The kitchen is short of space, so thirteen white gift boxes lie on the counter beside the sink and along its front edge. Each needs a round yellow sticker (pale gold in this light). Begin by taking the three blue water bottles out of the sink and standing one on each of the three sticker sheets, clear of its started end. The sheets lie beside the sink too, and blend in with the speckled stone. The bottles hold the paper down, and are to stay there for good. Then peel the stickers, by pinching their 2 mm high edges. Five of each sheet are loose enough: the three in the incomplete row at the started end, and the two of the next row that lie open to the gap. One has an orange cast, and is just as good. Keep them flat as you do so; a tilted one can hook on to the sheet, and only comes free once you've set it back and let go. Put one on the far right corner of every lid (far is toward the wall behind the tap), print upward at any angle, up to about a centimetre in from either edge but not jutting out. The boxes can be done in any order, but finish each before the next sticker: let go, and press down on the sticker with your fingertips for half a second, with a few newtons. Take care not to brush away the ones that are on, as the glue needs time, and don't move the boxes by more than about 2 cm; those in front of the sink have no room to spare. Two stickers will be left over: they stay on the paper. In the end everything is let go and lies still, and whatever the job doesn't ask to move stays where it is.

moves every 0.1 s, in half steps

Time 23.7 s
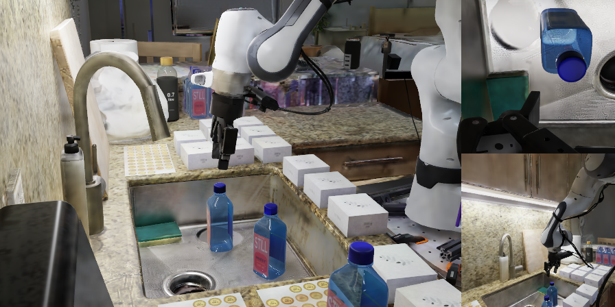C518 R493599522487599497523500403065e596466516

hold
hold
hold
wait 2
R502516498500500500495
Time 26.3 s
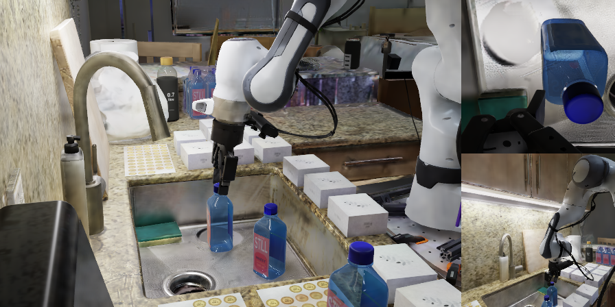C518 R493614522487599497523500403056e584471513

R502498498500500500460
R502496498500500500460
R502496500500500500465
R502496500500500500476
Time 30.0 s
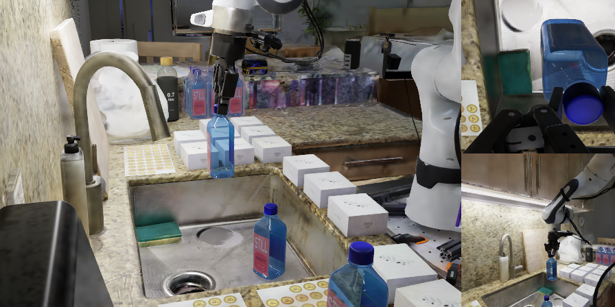C518 R494566522487599497523500403030e615462520

R496500500
R496500500
R496500500
R496500500
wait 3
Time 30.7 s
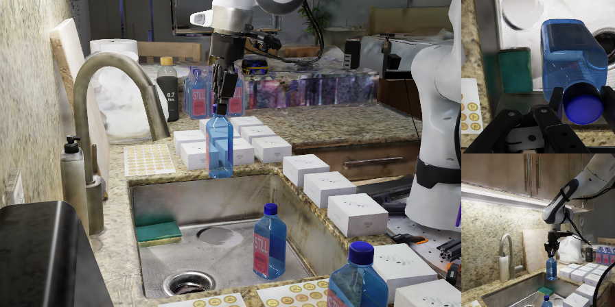C518 R493566522487599497523500403030e615462520

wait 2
R481500510
R463500519
R419498539
R380498558
R352498575
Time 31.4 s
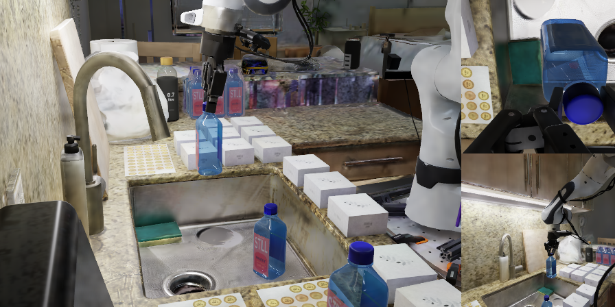C518 R485566527485599498523502403030e607464519

R338502584
R344506597
R352506607496500494490
R369506619496500494490
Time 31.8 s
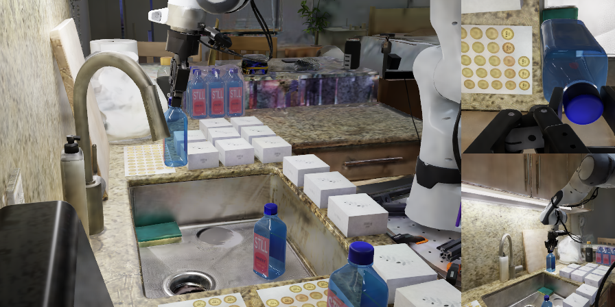C518 R464566542484599499522502403030e588469518

R382502628496498494490
R399500637496498494490
R411500642494498495490
R420500645494498495490
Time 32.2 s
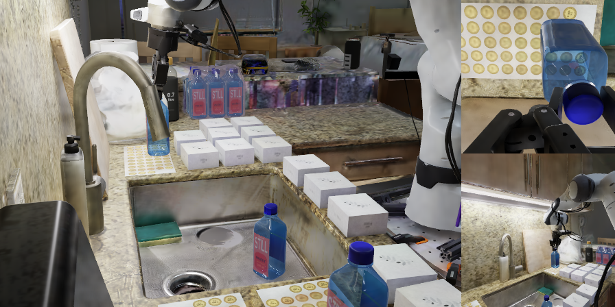C518 R453566561485599499522503403030e574477522

R424502647494498497490
R427502636494498497490
R428504624494498499490
R437506591494496499490
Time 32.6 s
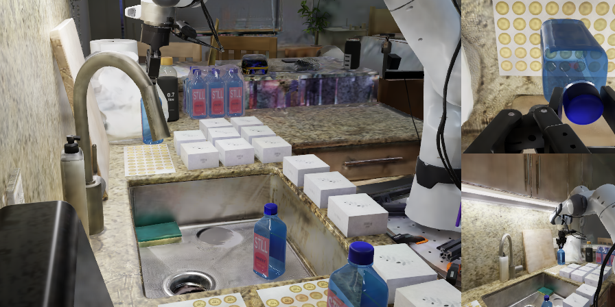C518 R445566587486599500521503402030e561490532

R445506561494496499490
R458506526492496499490
R470504500492496499490
R479502488490496501490
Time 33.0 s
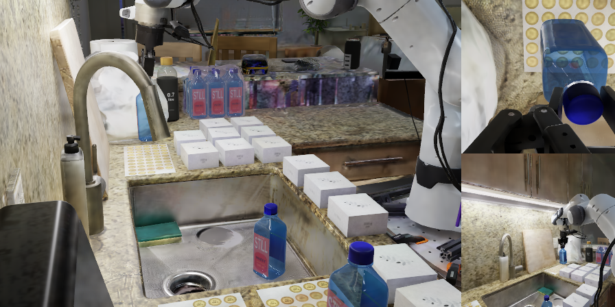C518 R440567594487599501522504402030e556499538

R487498483490496501490
R491498485490498501490
R495498486490498499490
R495500492492498501490
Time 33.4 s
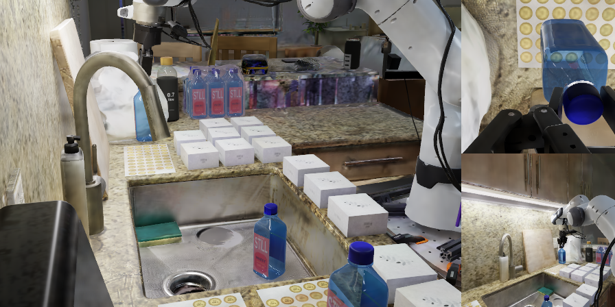C518 R439566593487599499522502403030e555501538

R496502496
R496504498
hold
hold
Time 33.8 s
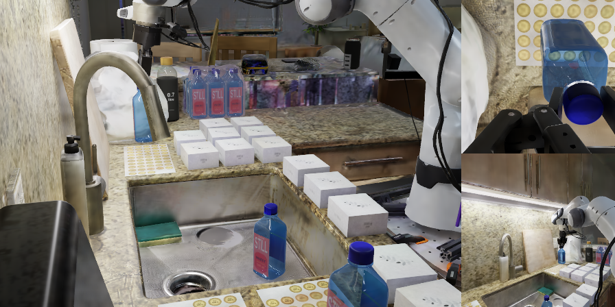C518 R439567593486599496523500403030e554502539

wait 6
R504510500
R504524500
R504534500
R504542500
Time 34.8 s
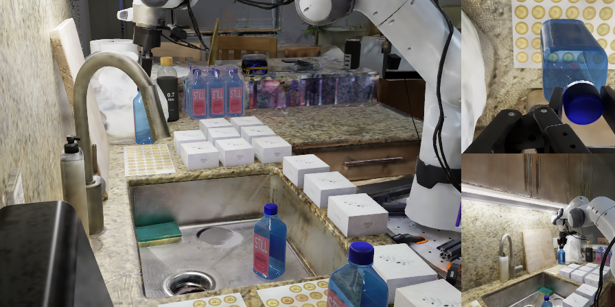C518 R439569592487599496523499403030e554502539

R500542500
R498538500
R496532498
R496526498
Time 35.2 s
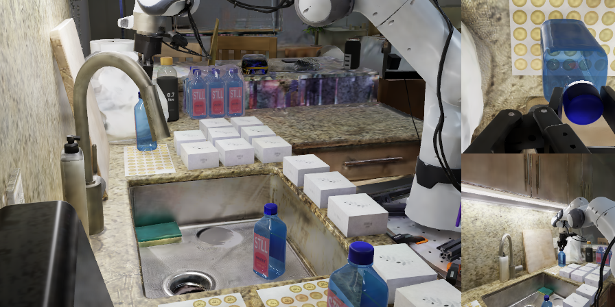C518 R439573592488599496523499403030e554503539

R498520498
R498516500
R498514500
R498514500
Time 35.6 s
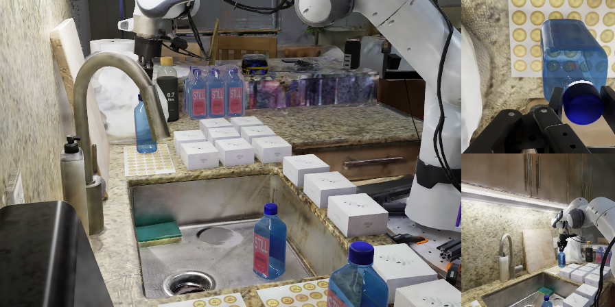C518 R439575592488599496523499403030e554503539

R498512500
R498512500
R498510500
R498510500
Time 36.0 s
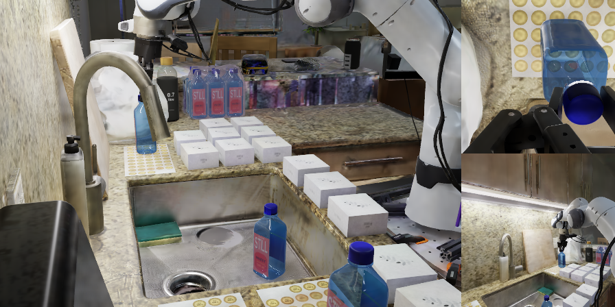C518 R439575592487599496523499403030e554503539

R500508498
R502504498
R502504498
R502504498
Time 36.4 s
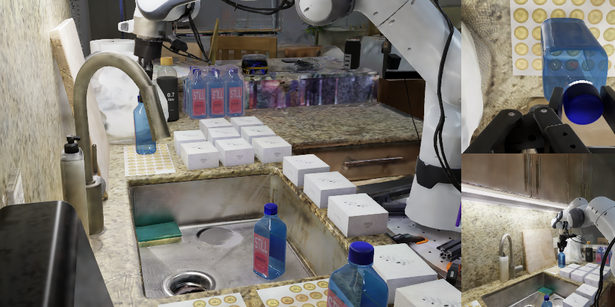C518 R439576592486599496523500403030e554502538

R502504500
R502504500
R502504500
R502504500
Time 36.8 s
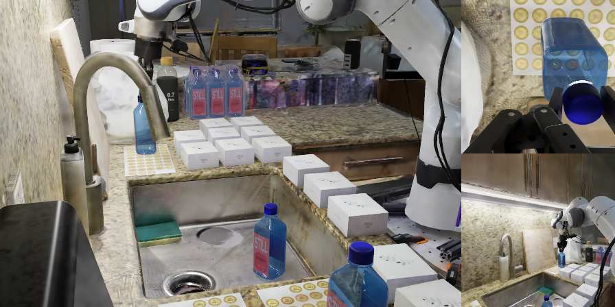C518 R439576592486599497523500403030e554502538

R502504500
R502504500
R502504500
R502502500500500498540
R502502500500500498540
R502500500500500498540
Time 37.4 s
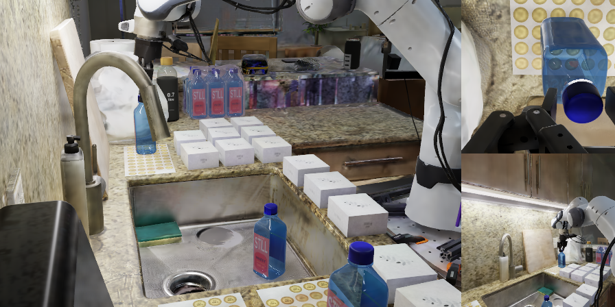C518 R439575592486599497523500403044e554502538

R502500500500500498533
R502502502500500498523
R504502502500500498514
R504488502500500498505
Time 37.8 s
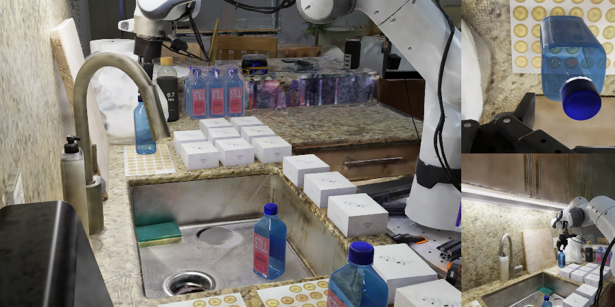C518 R439575592485599497523500403072e554501538

R504474502
R505460494
R509452485
R521460442
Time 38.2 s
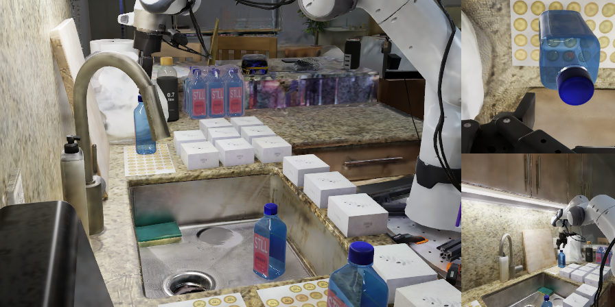C518 R438570591484599496524500403072e556499537

R532470403
R547486362499502492500
R557496341501504494500
R579508341503504494500
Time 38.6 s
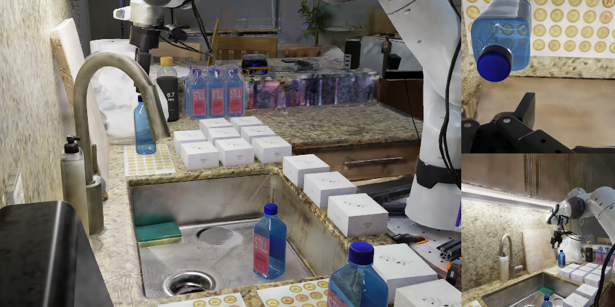C518 R440566571485599494525498403072e561490529

R600518349504504496500
R626530369504504496500
R645538384504506496500
R658542395505506494500
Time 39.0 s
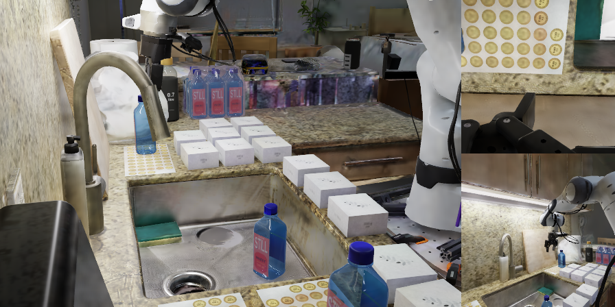C518 R453571549487599495525498403072e573478520

R662542396505504494500
R660540396505502494500
R654536395505502494500
R650534395505502494494
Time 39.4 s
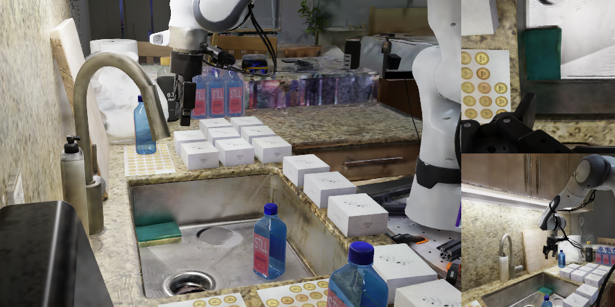C518 R474578533492600496525498403072e588469516

R644532396505502494494
R640532396505504494493
R636532398507504493500
R632530401508504495500
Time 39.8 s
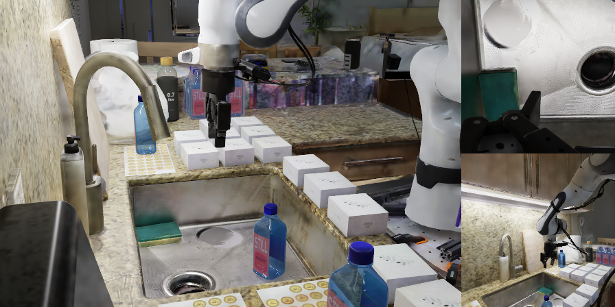C518 R494585515498600496524497403064e601465516

R630530401508502497500
R626532403506502498500
R625532405506502500500
R602544425506504501500
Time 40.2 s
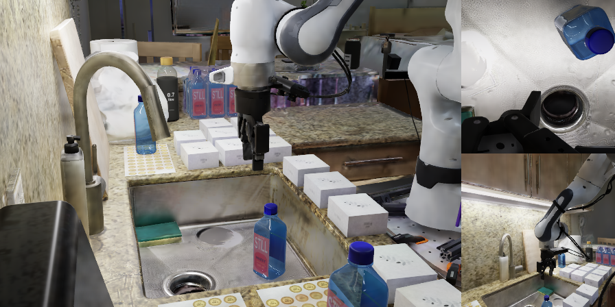C518 R514592498502600497525497403064e610463516

R580556443506504503500
R544556472506504503500
R517550493504504504500
R496530504504502504500
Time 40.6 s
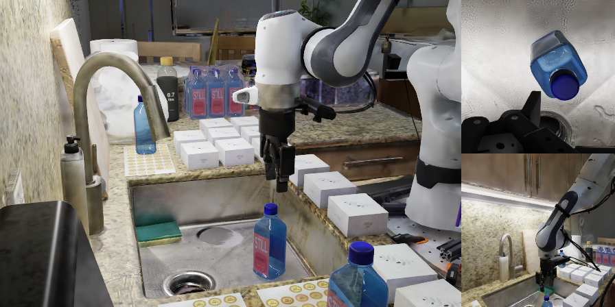C518 R524600492501600498525498403064e613463515

R485516507504502504500
R480506506504502504500
R480500506504502504500
R482500505
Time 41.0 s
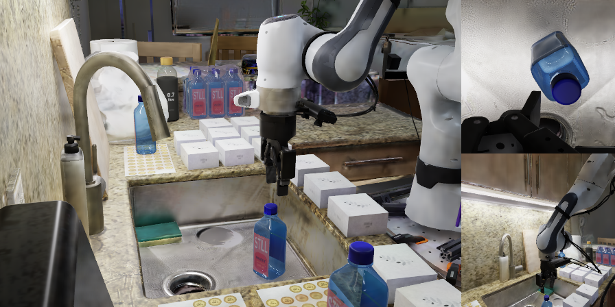C518 R524602492501600498524498403064e612463515

R482500505
R484500505
R486500505
R488500503
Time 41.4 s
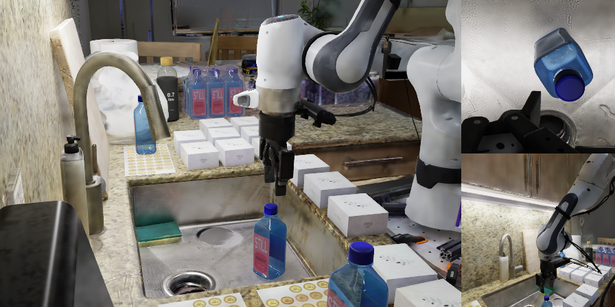C518 R522602493500600499524499403064e611463515

R490500503
R494500500
hold
hold
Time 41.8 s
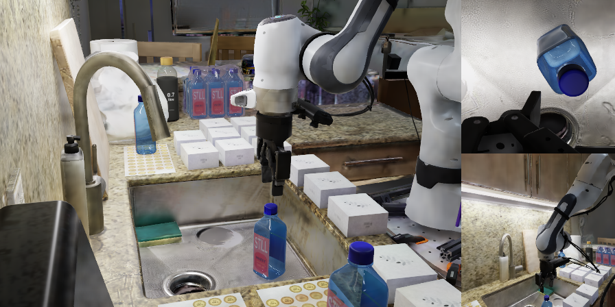C518 R521602493499600500524500403064e610463514

hold
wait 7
R502514502
R502530502
R502546502500500498493
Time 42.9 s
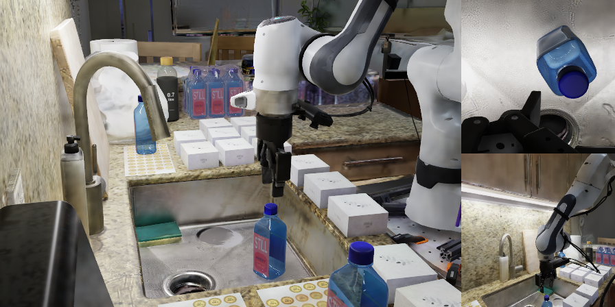C518 R521603493500600500524500403063e609463514

R502560502500500500493
R500558500500500500492
R500552500
R500538498
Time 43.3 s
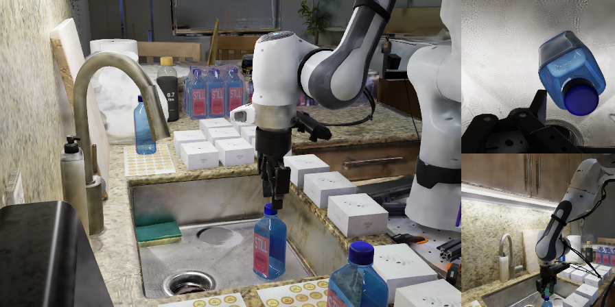C518 R522610494501600501524501403055e603464512

R500526498
R498518496
R498512496
R498510496
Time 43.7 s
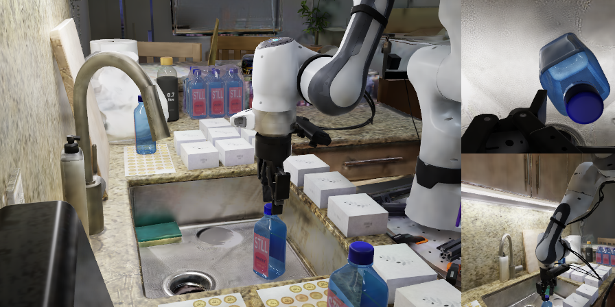C518 R522613494501600501524501403054e601465511

R498508496
R498506496
R498506496
R498506496
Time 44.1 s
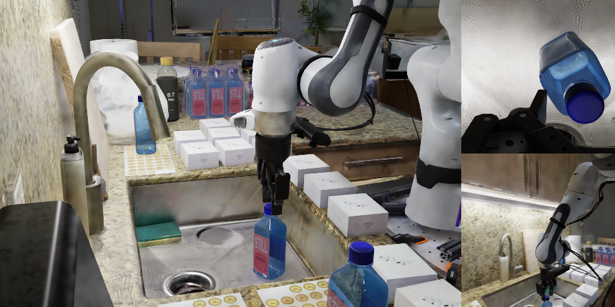C518 R522613494501600501524501403054e600465511

R500506496
R502504498
R504502498
R504500498
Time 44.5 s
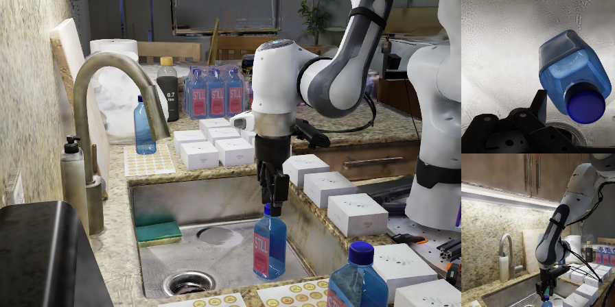C518 R521614493500600501523501403054e600465510

R504500498
hold
hold
hold
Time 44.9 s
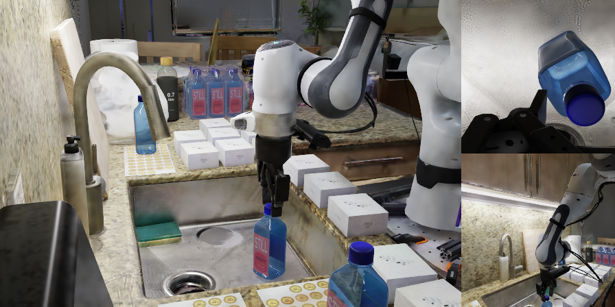C518 R522614493500600500524500403054e600465510

hold
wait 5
R500496500500502500460
R500496500500502500460
R500496500500500500460
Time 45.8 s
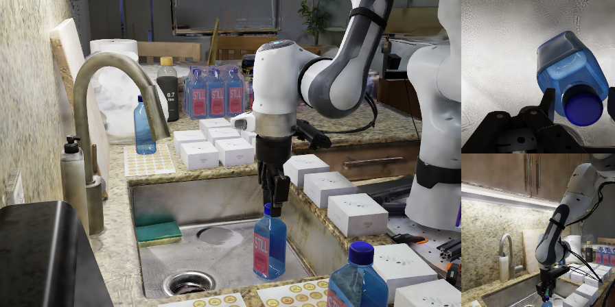C518 R522614493500600500524500403042e600465510

R500494500500500500468
R500494500500500500478
R500494502500500500481
R500478502500500500481
R500462502500500500481
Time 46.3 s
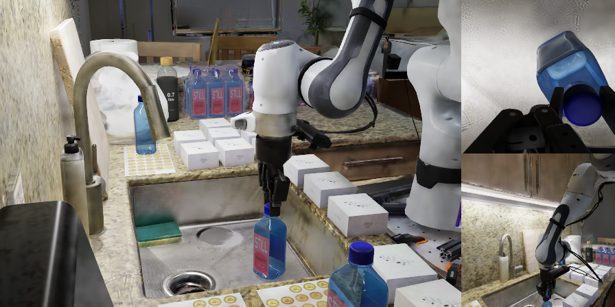C518 R522614493500600500524500403029e601465511

R500422502
R498382500
R494344500
R490320503
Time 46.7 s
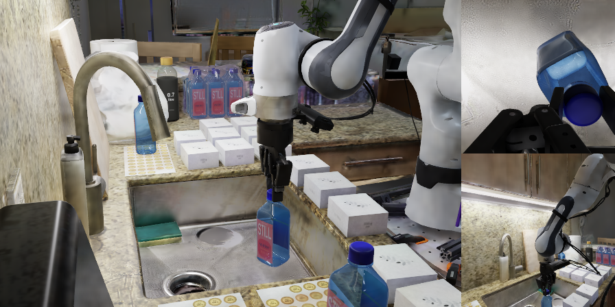C518 R523602492502600499524499403029e610463514

R490312505
R491314509
R493336513504502506490
R491356515504502504490
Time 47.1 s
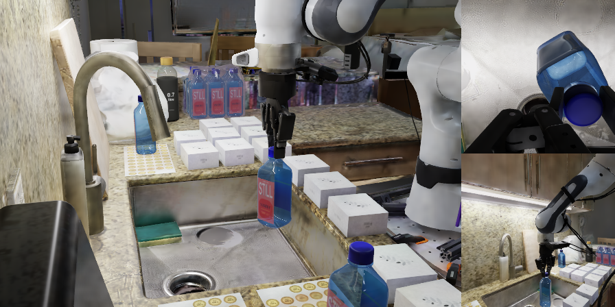C518 R523579491501600497524497403029e626463520

R489390515506502503490
R487416515508502503490
R483444515508502501490
R483462515508502501490
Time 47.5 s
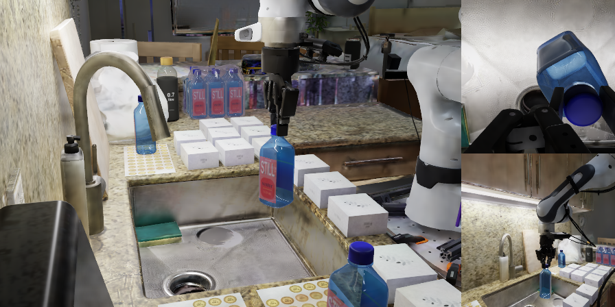C518 R524569491501600496524496403029e633463522

R481472516508502501490
R481474516508502501490
R481474514508502501490
R481474514508502501490
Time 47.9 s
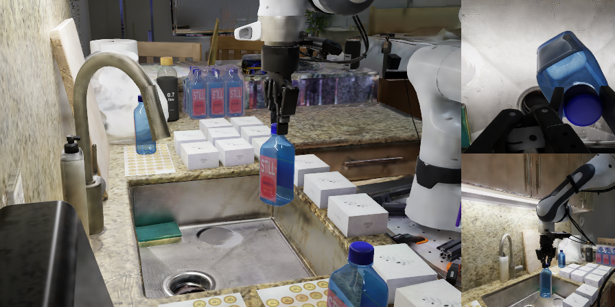C518 R524568492501600497524497403029e633463522

R481476512508502501490
R485484509506502501490
R490494505
R496502502
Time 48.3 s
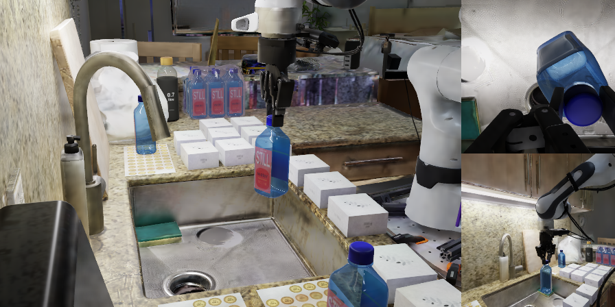C518 R522565493500600500524500403029e633463522

R498506500
R500508500
R498506500
R498502500
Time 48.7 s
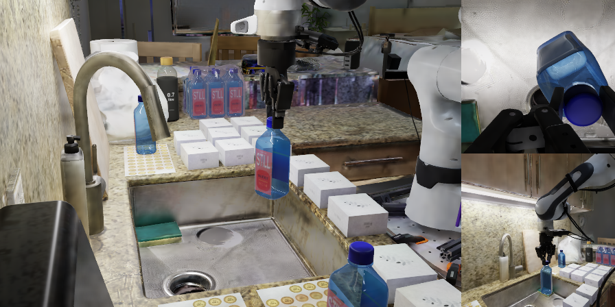C518 R522566493501600500523500403029e632463521

hold
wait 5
R496500480
R495500460
R485500417
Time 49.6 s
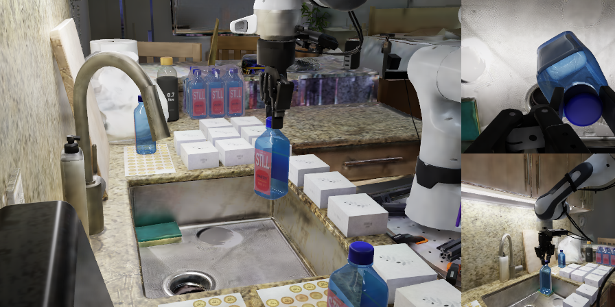C518 R521566491500600501524501403029e631463521

R478502379
R469504348
R466506330
R463508324494502497490
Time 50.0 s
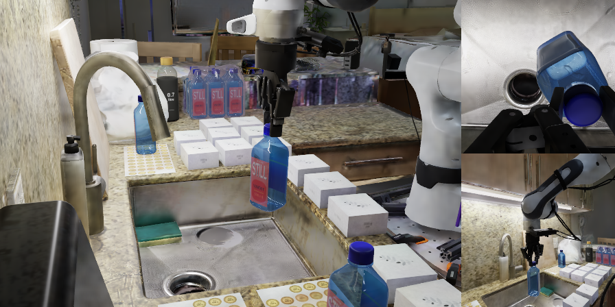C518 R519565472499600503525503403029e624462516

R462510327494502497490
R460510329494504497490
R460510329494504497490
R460510329494504497490
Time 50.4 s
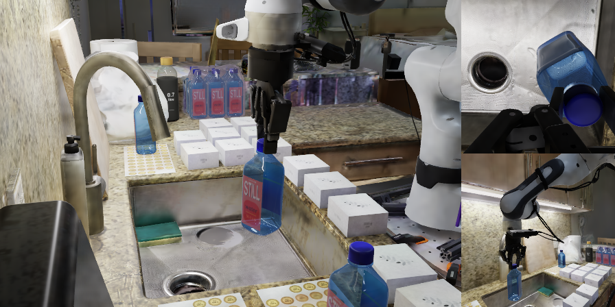C518 R514565449498600502525503403029e612463508

R462508329494504495490
R464508330496502494490
R464508332498502494490
R464508334500502494490
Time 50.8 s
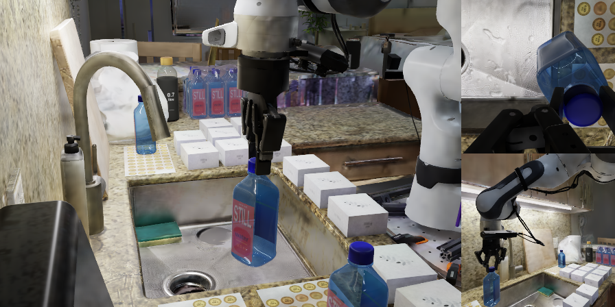C518 R510565424498600499524500403029e600467499

R462508337501502494490
R463510339502502496490
R460510337
R460512337
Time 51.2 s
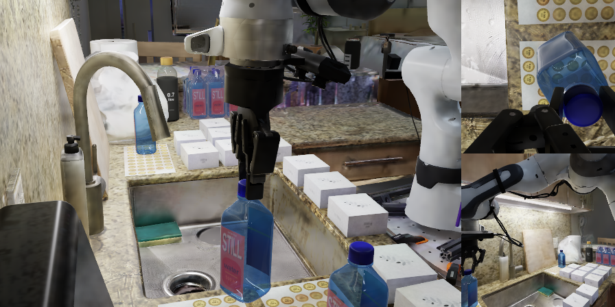C518 R505565401498600498524499403029e588475488

R462512335504502496490
R465512342504502496490
R466514352
R472516382
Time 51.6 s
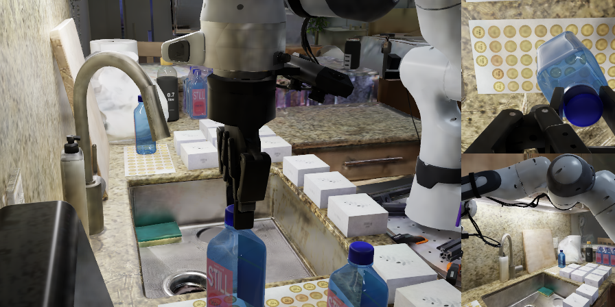C518 R502564382499600499523499403029e579487476

R476516408
R483516441
R491512465
R498510478
